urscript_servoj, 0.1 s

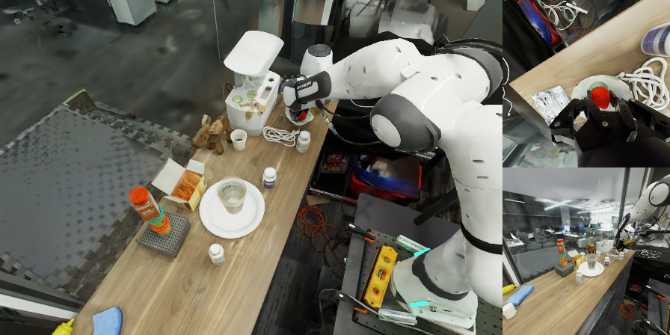R joints -14 42 -29 -101 21 147 -27, 529 -465 39, 7 -18 -98, 45 88 -13, 40. Camera 387 364 835, 23 -52 -82, -91 -41 0
servoj([-0.2427, 0.7283, -0.5062, -1.7625, 0.3679, 2.5610, -0.4656])
rq_move(132)

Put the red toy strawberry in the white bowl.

servoj([-0.2466, 0.7291, -0.5002, -1.7701, 0.3764, 2.5823, -0.4779])
rq_move(255)
